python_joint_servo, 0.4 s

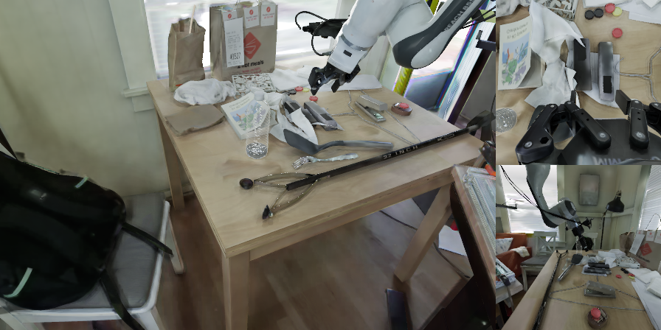R joints -62 27 14 -123 -79 171 -97, 461 -430 146, 26 -39 -88, -84 -55 -1, 67. Camera 476 466 557, 18 -75 -63, -97 -25 2
arm.servo_j([-1.086, 0.476, 0.241, -2.153, -1.374, 2.992, -1.695])
arm.gripper.move(0.067)

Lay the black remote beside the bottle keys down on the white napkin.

arm.servo_j([-1.085, 0.481, 0.243, -2.141, -1.374, 2.982, -1.694])
arm.gripper.move(0.066)
